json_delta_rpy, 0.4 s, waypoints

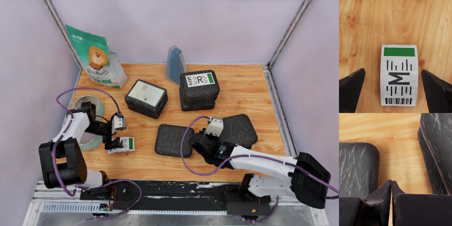R 217 -123 81, 80 2 -60, -11 -98 -18, 0. L 227 247 79, 10 -73 -68, -99 -14 0, 84. Camera -156 6 947, 51 2 -86, 2 -100 -1

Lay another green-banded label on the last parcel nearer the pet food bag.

{"right": {"position": {"x": -2.7, "y": -3.5, "z": -9.8}, "rotation": {"roll": -0.6, "pitch": -0.8, "yaw": -1.3}}, "left": {"position": {"x": -10.6, "y": 11.7, "z": -5.2}, "rotation": {"roll": 2.5, "pitch": 0.8, "yaw": -0.6}}}
